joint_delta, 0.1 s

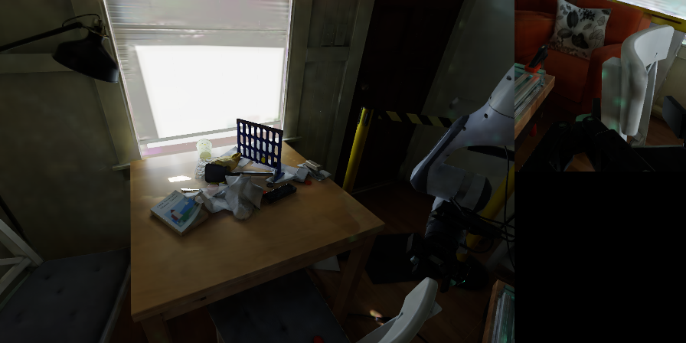R joints -11 24 -29 -146 48 84 -10, 253 14 137, -9 98 -19, 97 13 22, 63. Camera 297 581 662, 59 -62 -52, -72 -69 2

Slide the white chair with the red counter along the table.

R494500502505505490505499
